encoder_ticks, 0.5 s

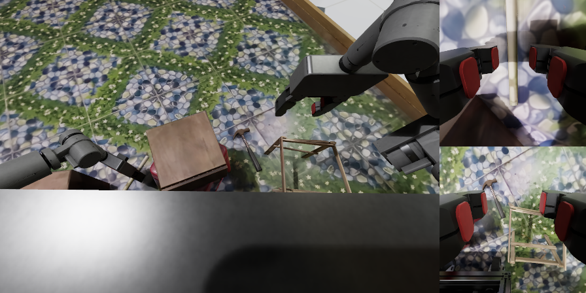R joints 158 -86 39 96 48 -122 -114, 560 -267 62, 28 0 -96, 0 -100 0, 106. L joints -97 -63 140 -82 -23 63 -17, 457 420 -346, 8 -4 -100, -48 -88 0, 65. Torso joints 104. Base. Camera 137 -2 653, 43 0 -90, 1 -100 1
3845,1069,2496,3144,2598,660,746,106,941,1329,3643,1114,1789,2763,1859,65,104,0,0,2048

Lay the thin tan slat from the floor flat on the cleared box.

3845,1069,2496,3144,2598,660,746,106,941,1326,3643,1122,1789,2759,1860,47,104,0,0,2048
